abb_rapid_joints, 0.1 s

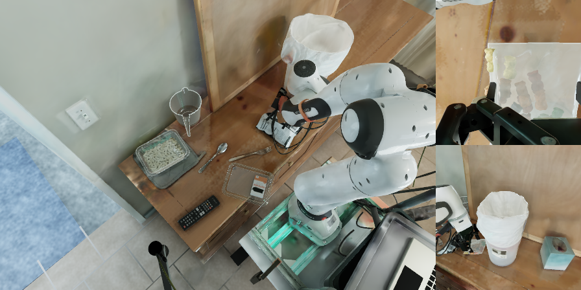R joints -29 -11 -6 -160 -30 158 65, 349 -246 50, 9 -24 -97, 95 30 2, 87. Camera 9 447 1073, 36 -28 -89, -64 -76 -2
MoveAbsJ [-29.1,-11.1,-6.2,-159.7,-30.5,158.3,65.2], vmax, fine, tool0;
g_MoveTo 87.4;

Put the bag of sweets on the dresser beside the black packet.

MoveAbsJ [-30.1,-7.0,-6.5,-158.6,-32.3,162.2,66.4], vmax, fine, tool0;
